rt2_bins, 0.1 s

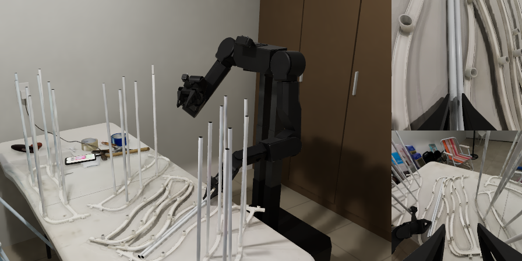R 418 -38 387, 76 45 -46, 49 -87 -4, 42. L 454 208 29, 65 -12 -75, 36 -82 44, 16. Camera 1376 1486 921, -53 -78 -34, -83 56 0

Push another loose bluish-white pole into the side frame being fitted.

0 128 128 128 128 128 128 147 127 128 127 128 128 128 216
